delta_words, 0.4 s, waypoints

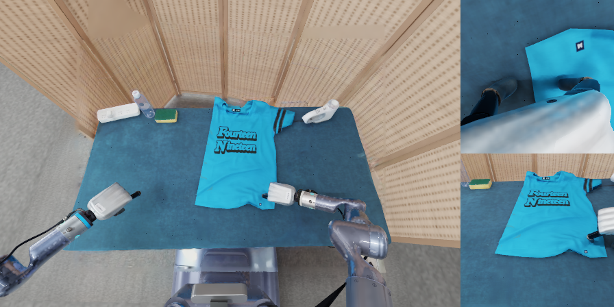R 207 846 121, -1 100 1, -94 -1 34, 54, tips 13 83 135, 4 131 153, -5 80 82, -21 79 76, -36 78 70. L -374 701 82, 3 100 5, 64 -6 77, 55, tips -9 83 135, 3 132 153, 12 75 84, 26 81 77, 40 82 66. Camera 859, 1 93 37, 100 -1 0

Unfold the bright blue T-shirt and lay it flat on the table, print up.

R right 1 down 8 tipaway 0 close 54t502514481i497476493m500500500 L right 0 open 5t500500500i500499500
